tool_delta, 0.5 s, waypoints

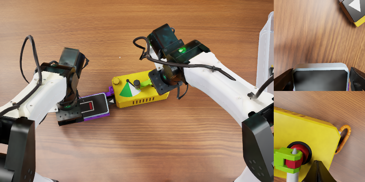R 89 826 300, -11 98 16, 88 2 47, 0. L -186 876 227, -13 99 -4, -24 1 97, 63. Camera 906, 1 95 31, 100 -1 0

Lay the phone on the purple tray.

R479504521497490501500 L492501499500497501459
